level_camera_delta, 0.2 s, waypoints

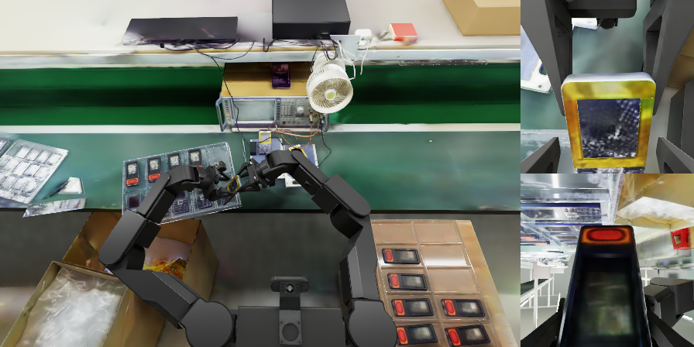R -102 962 612, -85 48 -21, 24 0 -97, 53. L -140 965 603, 74 65 18, 24 0 -97, 64. Camera 1860, -2 83 56, 100 3 0

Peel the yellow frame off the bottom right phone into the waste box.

R500500500500500500488 L505504500500500500501
